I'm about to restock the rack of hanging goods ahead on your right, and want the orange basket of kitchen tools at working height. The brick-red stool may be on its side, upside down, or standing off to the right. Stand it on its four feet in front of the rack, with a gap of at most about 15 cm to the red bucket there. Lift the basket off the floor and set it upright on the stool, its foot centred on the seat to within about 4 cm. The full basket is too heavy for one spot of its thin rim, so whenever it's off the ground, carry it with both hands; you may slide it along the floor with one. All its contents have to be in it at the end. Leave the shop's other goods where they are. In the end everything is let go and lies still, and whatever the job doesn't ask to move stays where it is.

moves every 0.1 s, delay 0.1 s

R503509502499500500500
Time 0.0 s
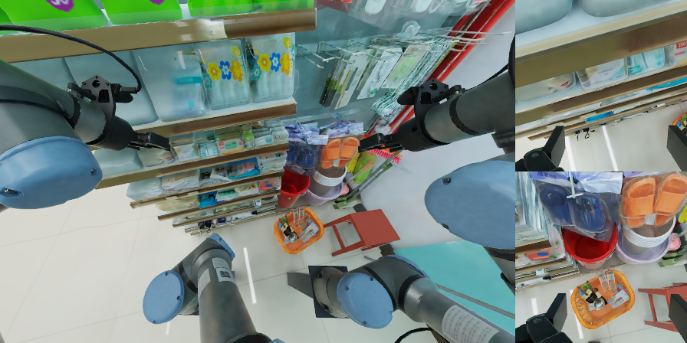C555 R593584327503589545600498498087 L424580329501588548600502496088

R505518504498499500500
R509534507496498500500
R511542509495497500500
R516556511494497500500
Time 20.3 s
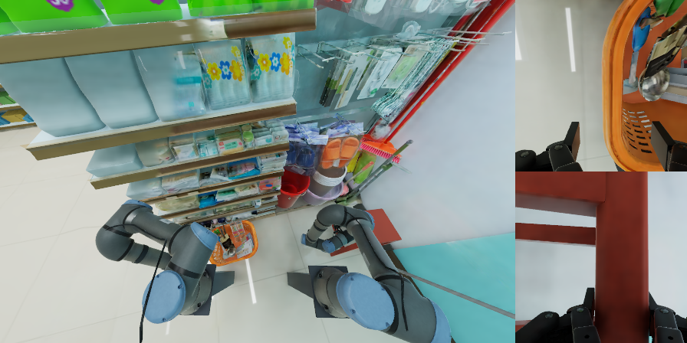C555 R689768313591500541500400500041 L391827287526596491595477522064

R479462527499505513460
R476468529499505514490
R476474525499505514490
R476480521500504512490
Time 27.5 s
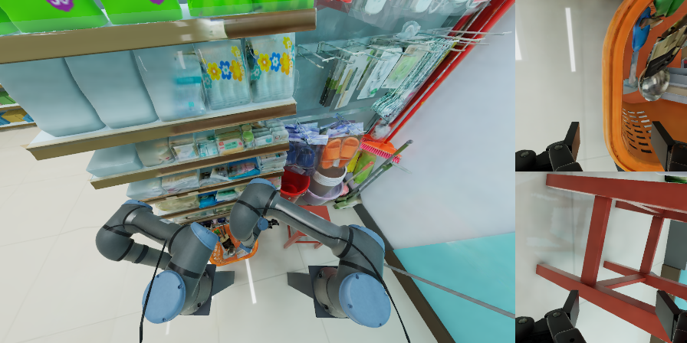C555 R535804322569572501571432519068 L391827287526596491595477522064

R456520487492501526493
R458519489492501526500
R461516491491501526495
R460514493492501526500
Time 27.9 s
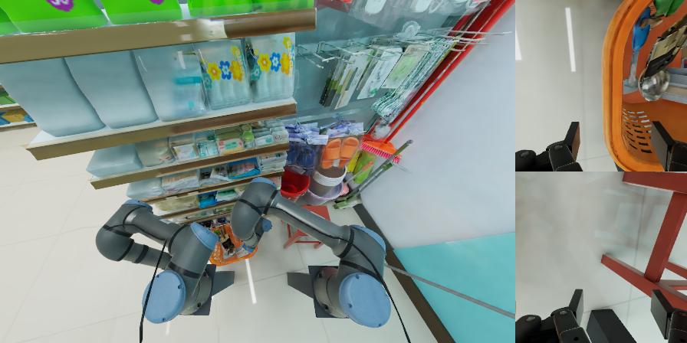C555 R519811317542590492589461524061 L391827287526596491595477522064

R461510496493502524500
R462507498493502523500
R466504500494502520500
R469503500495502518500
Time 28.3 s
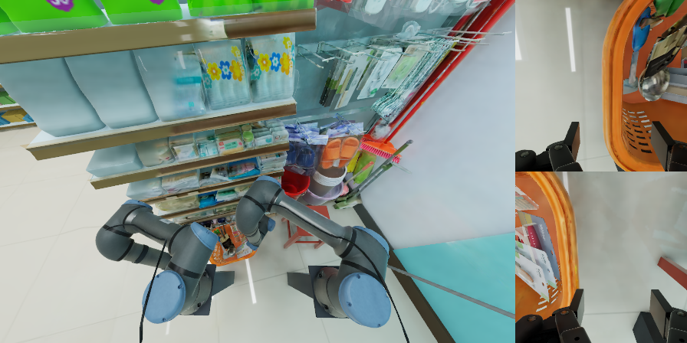C555 R504815315513598482597492524060 L391827287526596491595477522064

R476507499497501513500
R482511498497501510500
R490513498498500505500
R496513498
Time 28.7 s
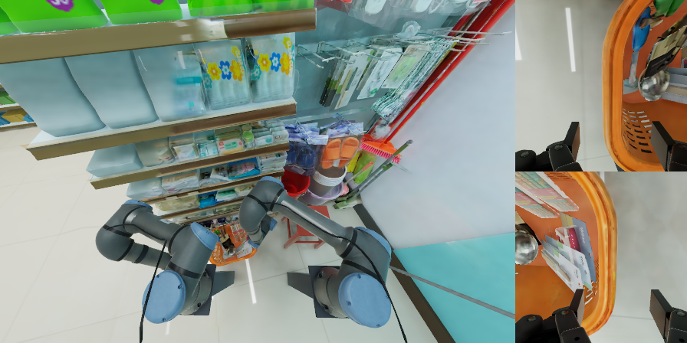C555 R496818315496597478597509522060 L391827287526596491595477522064

R499508498
R500504498
hold
hold
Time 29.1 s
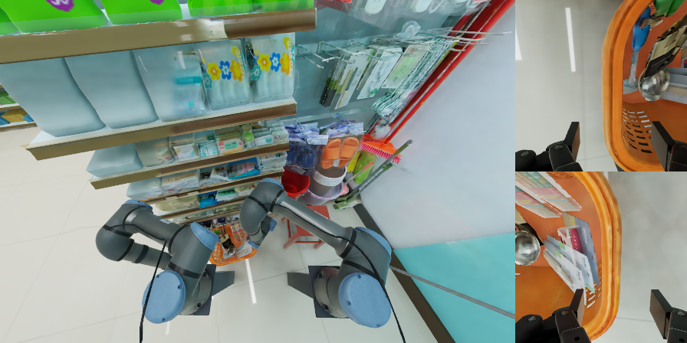C555 R495820314495597477597510522060 L391827287526596491595477522064

hold
R499509499 L503508498500500500494
R499518497 L507517497500500500494
R498529495500500500495 L510528495500499500491
R498533494500500500495 L511532495
R498534493500500500493 L511534495500499500495
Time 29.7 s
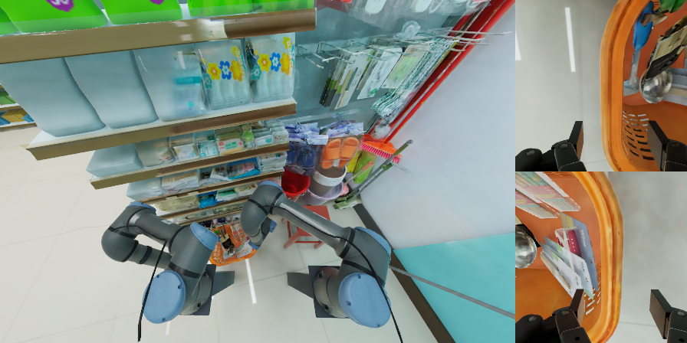C555 R495827313495597477597510522057 L394833286526596491595477522057

R499533493 L510532496
R499530492 L508530497
R499529493 L508529497
R499522494 L506523498
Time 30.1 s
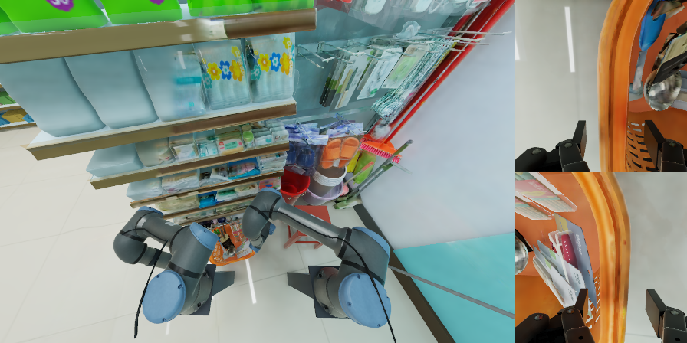C555 R494839311495597477597510522053 L397845285526596491595477523053

R499517496 L505517498
R500508497500500500460 L503507499500500500460
R500503499500500500460 L502502499500500500460
R500498500500500500460 L500498500500500500460
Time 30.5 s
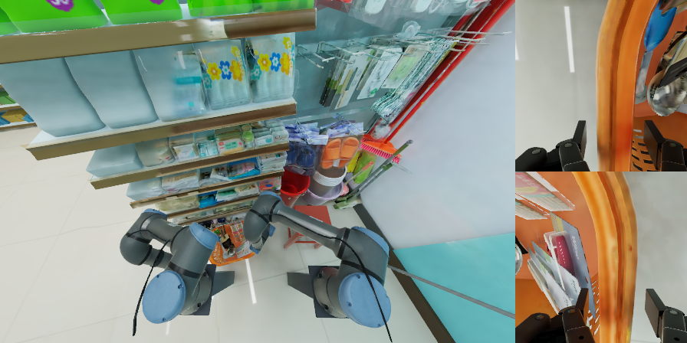C555 R494844310495597477597510522044 L399850284526596491595477523045

R500498500500500500465 L500498500500500500463
R499497500500500500472 L499498500500500500470
R499497501500500500471 L498498501500500500470
R498498501500500500471 L497499501500500500470
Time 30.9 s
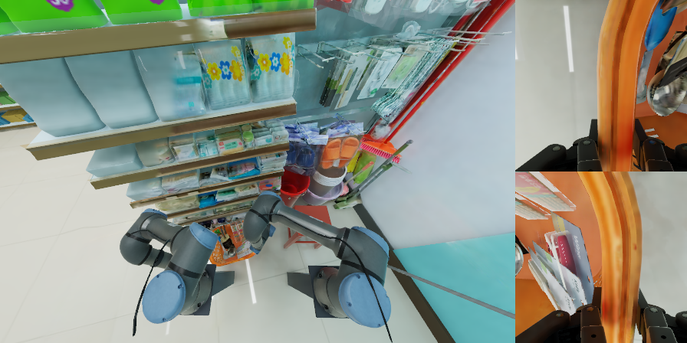C555 R495844309495597477597510522028 L399850284526596491594476523030

R498499501 L497499501
R498499501 L498499501
R498499501 L498499501
hold
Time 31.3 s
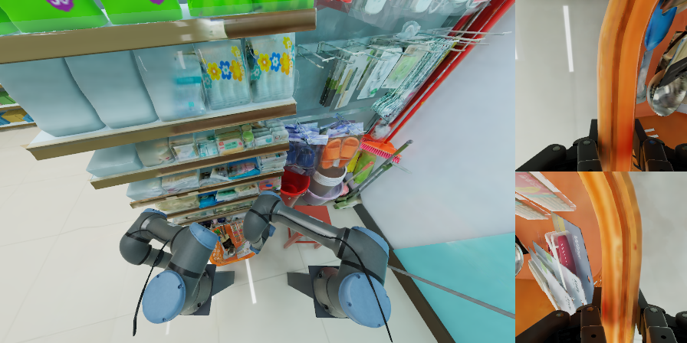C555 R494844309495597477597510522028 L399850284526596491594476523030

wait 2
R496491500 L496492499
R493483499 L493483498
R488469498 L488469496
R486461498501499500490 L486461495
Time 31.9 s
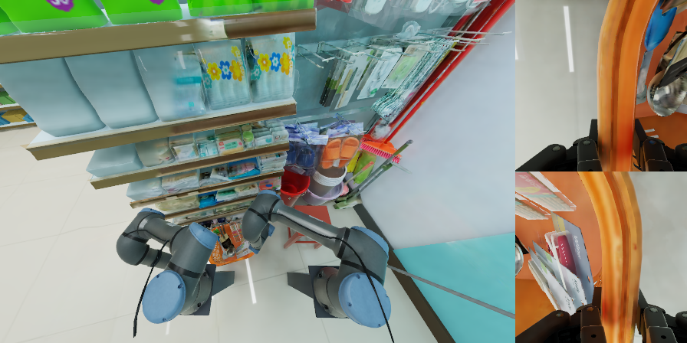C555 R493840309496597477597510522028 L397846284526596491594476523030

R483450497 L484450494
R482445497 L483445494
R480435496 L480435493500499500490
R479429497 L479430493
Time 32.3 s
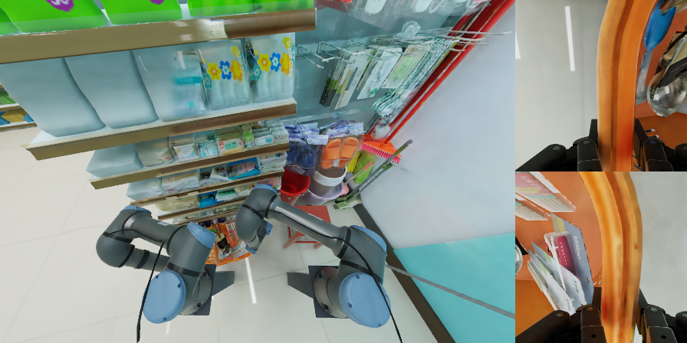C555 R487822308496597478597509523029 L391828282526596491594476523030

R478425496 L478425493
R479425496500499500490 L478426494
R480425496 L480425495
R482424496 L481425495
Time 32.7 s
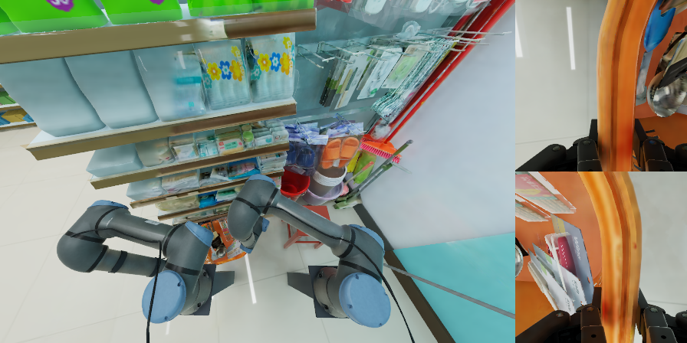C555 R479795306496597478597509524029 L384801280527596492594476524030

R487424497 L486424497
R493423497500501500490 L491423499
R509425500 L507425504500501500490
R522427501500503500490 L519428507500502500490
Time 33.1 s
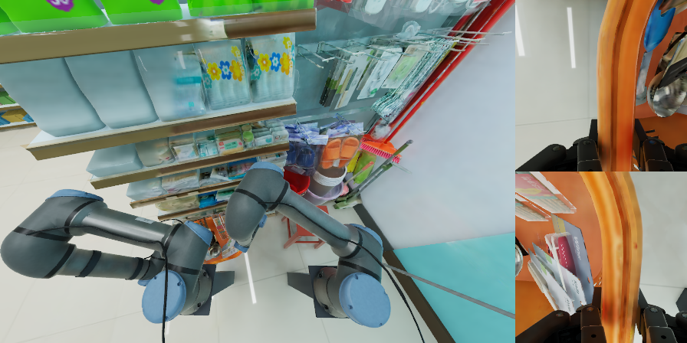C555 R475766305496597478597509524028 L380773279527596491594476524030

R540436504 L537436512500503500490
R549442506500503500490 L546442514500503500490
R560451508500503500490 L557451517500503500490
R564456509500504500490 L561457518500503500490
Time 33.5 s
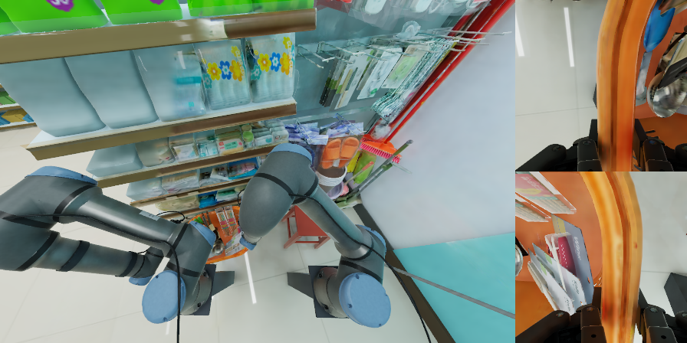C555 R489743306495597478597509521029 L393749283526596490595476520030

R568464510500504500490 L565464519500503500490
R570467510500503500490 L566467520500503501490
R572471510500503500490 L568471520500503501490
R573472510 L570472520500503500490
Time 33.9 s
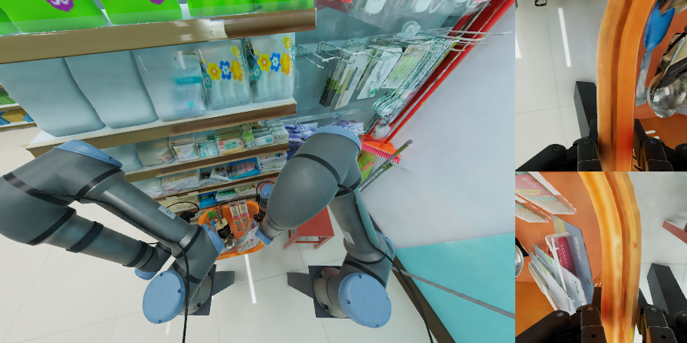C555 R513730310494597478598510517029 L417736290526596490596476517030

R573474511500503500490 L570474519
R574474512 L571474518500502500490
R574475513 L571475516
R573475514 L572475515
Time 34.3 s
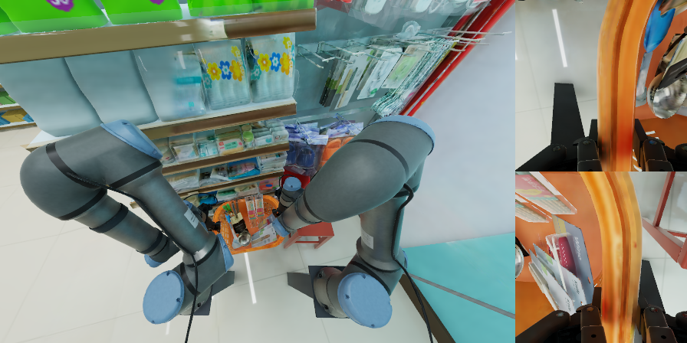C555 R540720314493597478599510514028 L443726297525596489596476514030

R573476516 L572476514
R573476518500499500490 L572476513500499500490
R572477522500496500490 L573477508500496500490
R571477525500494500490 L574477504500494500490
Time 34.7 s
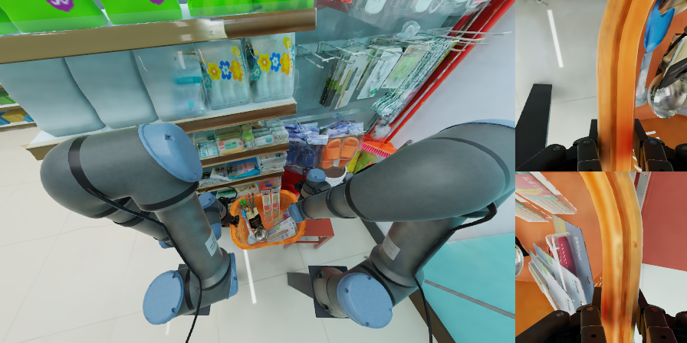C555 R566711320493597478598510515028 L470717303525596489596476515030

R570480528500492500490 L575480500500492500490
R569481530500491500490 L575482498500491500490
R570486526501492500490 L576487499499492500490
R573489521501495499490 L576489502499495500490
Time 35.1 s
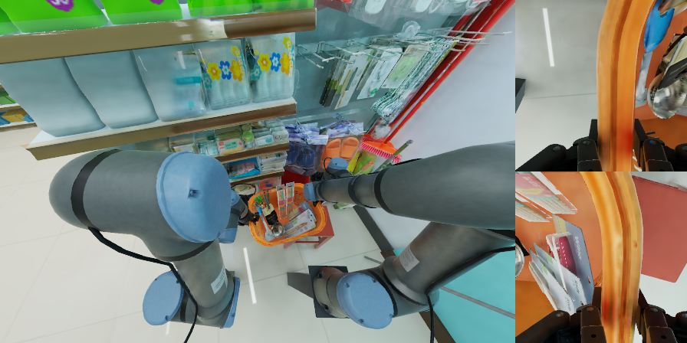C555 R592703330496597477596510524028 L497710303526596492594476524030

R576494512500499499490 L576494508499499500490
R578496508500502500490 L574496512500502500490
R578500501500505500490 L572501516500505500490
R576503497500507500490 L569504518500507500490
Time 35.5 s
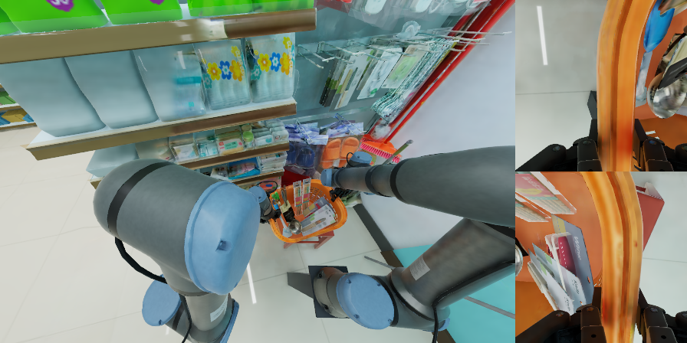C555 R619701334496597477596510526029 L525707307527596492594476525030

R569509495500507500490 L561510517499507500490
R562513496500507500490 L555514516499507500490
R547520496500505500490 L542520512499505501490
R538523498500504500490 L534524510500504501490
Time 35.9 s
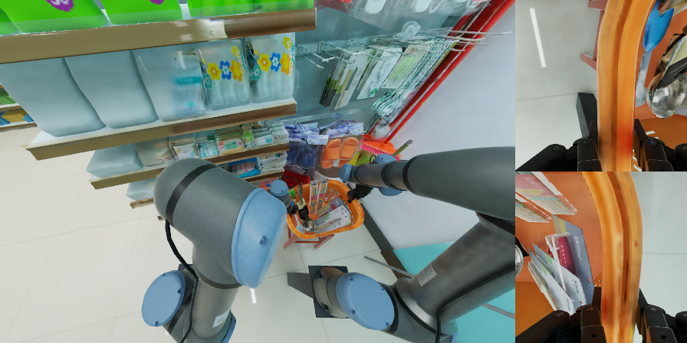C555 R643704333494597478598510517029 L547710313526596490596476517030

R525526498500503500490 L522528505
R519526499 L516528504500502500490
R510523499 L508524502
R506519500 L504520501
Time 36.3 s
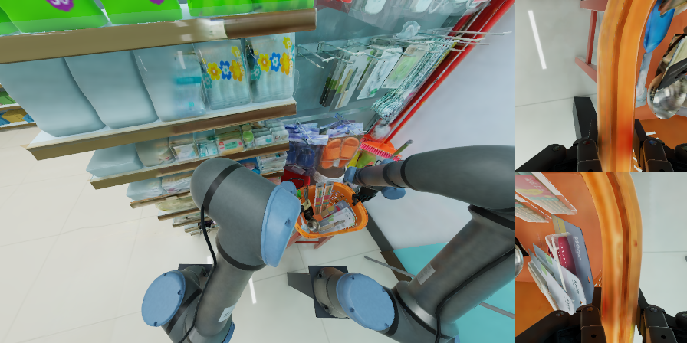C555 R652713332493597478599510514029 L555719316525596489596476514030

R503510500 L501511500
R502504500 L501506499
hold
hold
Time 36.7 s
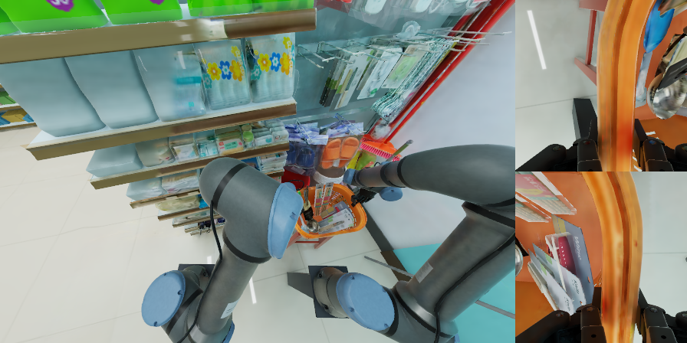C555 R653716332493597478599510514029 L556722316525596489596476514030

hold
hold
L499502499
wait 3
R500502501 L499502499
R500503501 L499503499
R501503501 L499503499
R501502501 L499503500
L499502500
R501502501 L499503500
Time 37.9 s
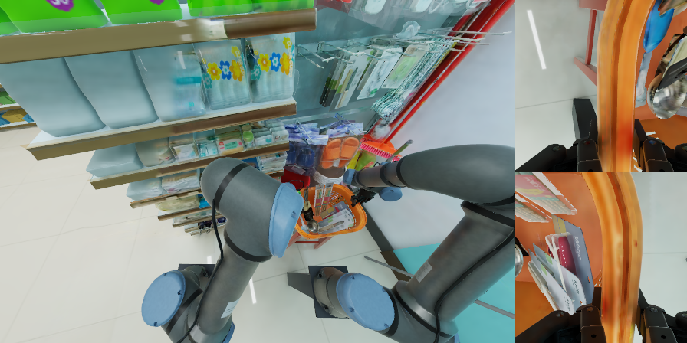C555 R653717332493597478599510514028 L556723316525596489596476514030

R501502500 L499503499
R501503500 L499504499
L499503500
R501502500 L499503499
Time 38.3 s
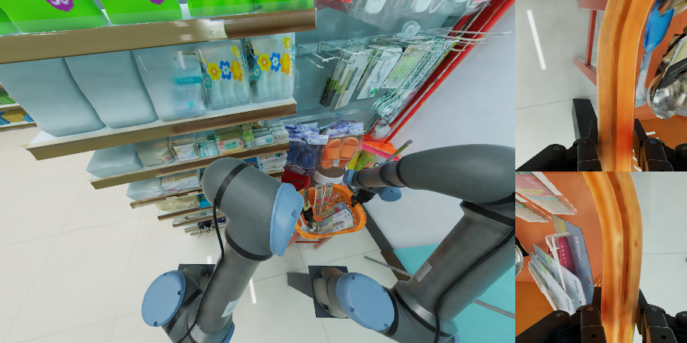C555 R653718332493597478599510514028 L556724316525596489596476514030

R500502500 L499503499
R500502500 L499503499
R500502500 L499503499
R500502500 L499503499
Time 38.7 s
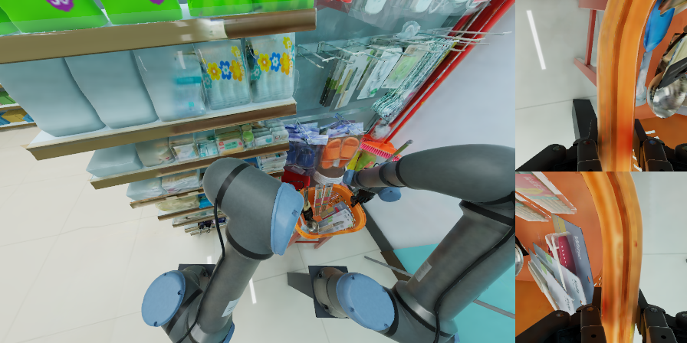C555 R653719332493597478599510514028 L556725316525596489596476514030

R500503500 L499503499
R500503500 L498503500
R500503500 L498502500
R500500500 L500500500
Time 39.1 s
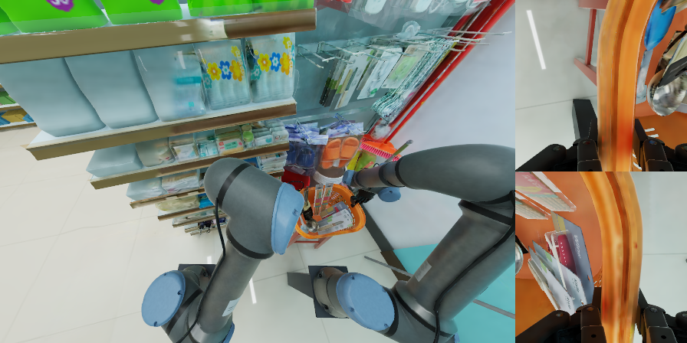C555 R653719332493597478599510514029 L556725316525596489596476514030

hold
R500499499
R499499500
R499499500
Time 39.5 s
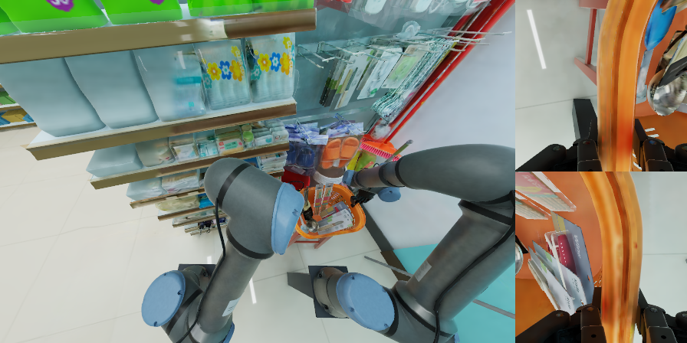C555 R653719332494597478599510514028 L556725316525596489596476514030

R499499500500500500526 L500500500500500500525
R499499500500500500526 L500500500500500500525
R500500500500500500526 L500500500500500500525
R499501499500500500519 L500500500500500500518
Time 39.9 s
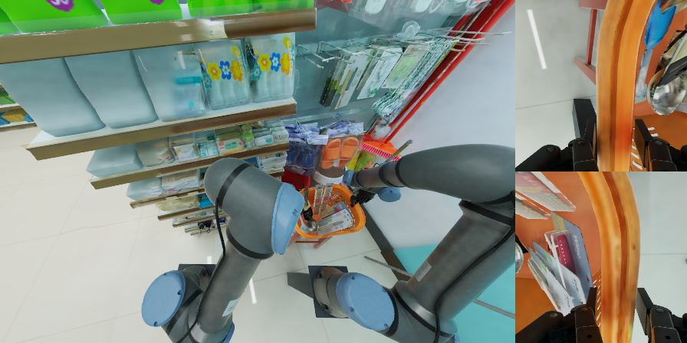C555 R654719332494597478599509514043 L556725316525596489596477514043

R499501499500500500506 L500500500500500500505
hold
hold
hold
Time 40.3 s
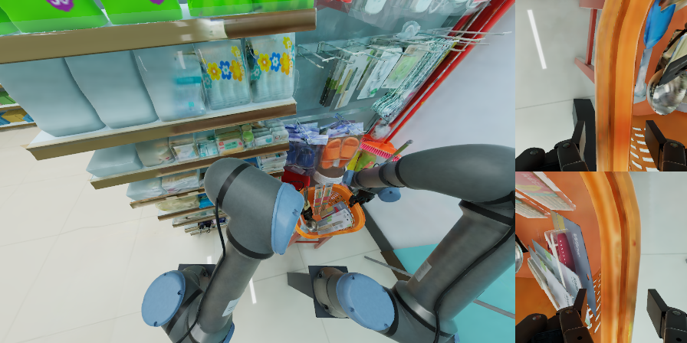C555 R653719332494597478599509514055 L556725316525596489596477514055

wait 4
R501491502 L498491501
R501481504 L495481502
R502466506500500500505 L493467503500500500505
R502459507500500500505 L492460504500500499505
R502453505500500500519 L495454503500500499520
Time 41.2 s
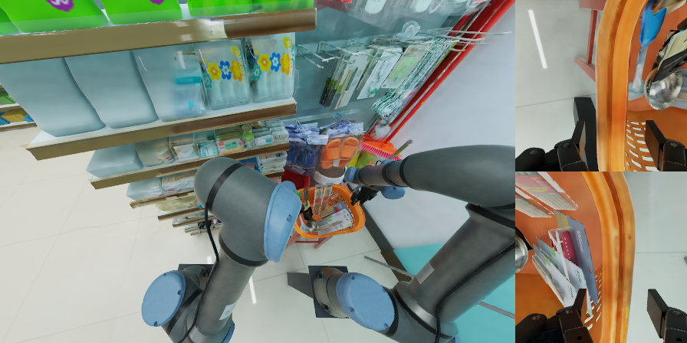C555 R654711333494597478599510514058 L555718316525596489596477514057

R501452503500500500515 L498452502500500500515
R500457501500500500523 L500458500500500500523
R500464501500500500510 L500464501501500500511
R500475500500500500512 L500475500501500500513
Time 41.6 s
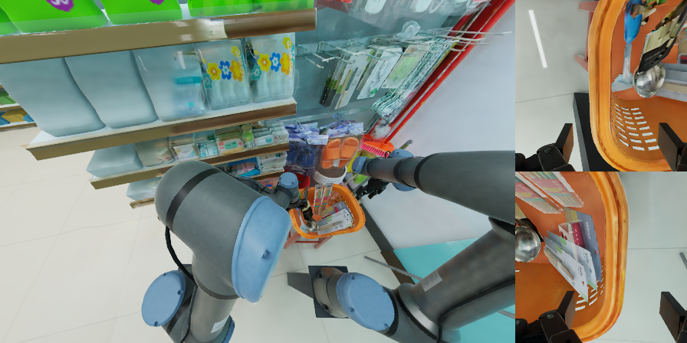C555 R654695334494597478599510514079 L554702317525596489596476514079

R500481500 L500481500500500500505
R500490500 L500491500
R500495501 L500496501
hold
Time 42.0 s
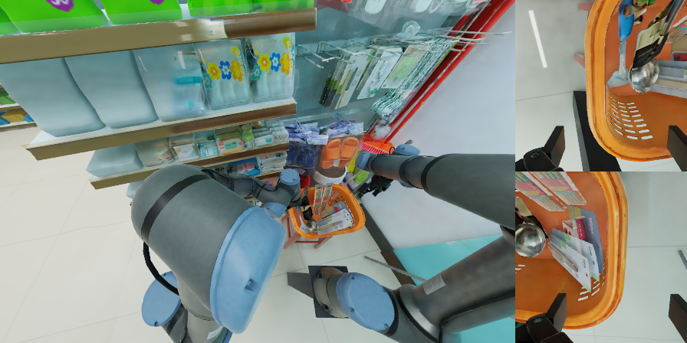C555 R654689334494597477599510514087 L554696317525596489596476513088

hold
hold
hold
hold
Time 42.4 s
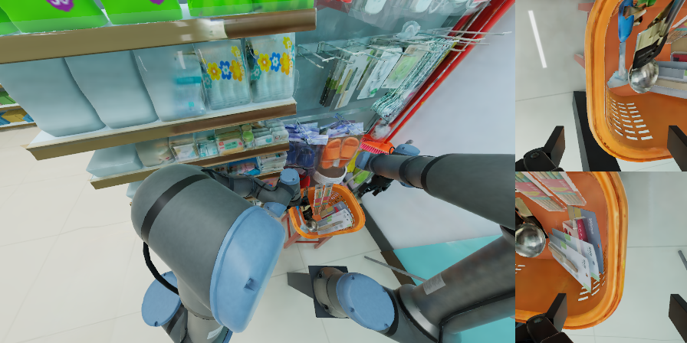C555 R654689334494597478599510514087 L554696317525596489596476514088

hold
hold
hold
hold
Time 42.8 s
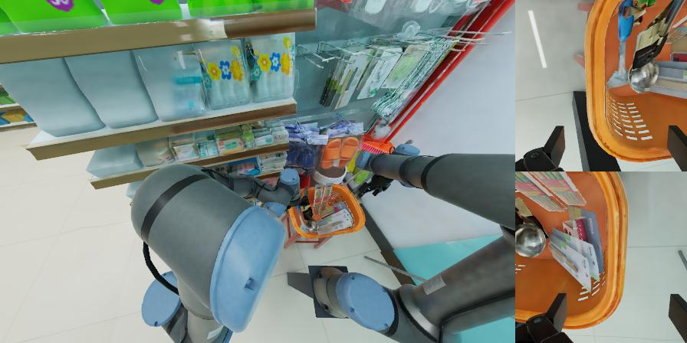C555 R654689334494597478599510514087 L554696317525596489596476514088

hold
hold
hold
hold
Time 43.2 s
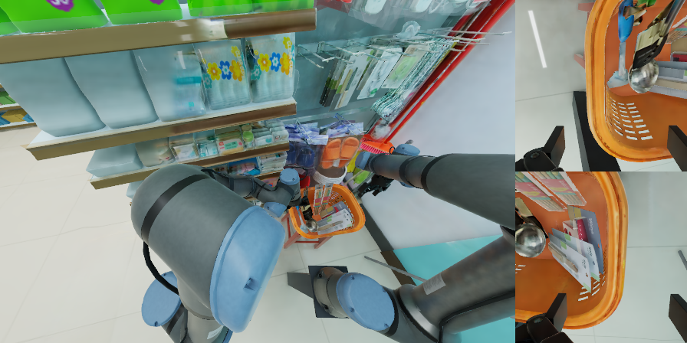C555 R654689334494597478599510514087 L554696317525596489596476514088

done
